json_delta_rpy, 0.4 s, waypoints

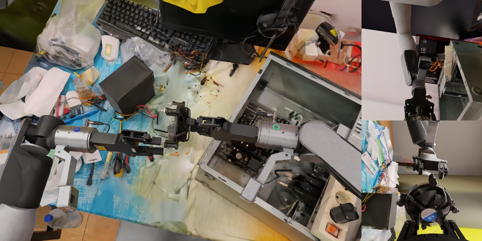R 370 -31 320, 0 100 -9, 0 9 100, 31. L 307 39 321, 9 -99 8, -15 -10 -98, 35. Camera 163 -45 883, 35 7 -93, 20 -98 0

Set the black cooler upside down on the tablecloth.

{"right": {"position": {"x": 0.1, "y": 0.1, "z": 0.2}, "rotation": {"roll": -0.1, "pitch": -0.1, "yaw": 0.0}, "grip": 0.00}, "left": {"position": {"x": 3.0, "y": -37.2, "z": 4.0}, "rotation": {"roll": -0.5, "pitch": -0.5, "yaw": 0.5}, "grip": 0.49}}
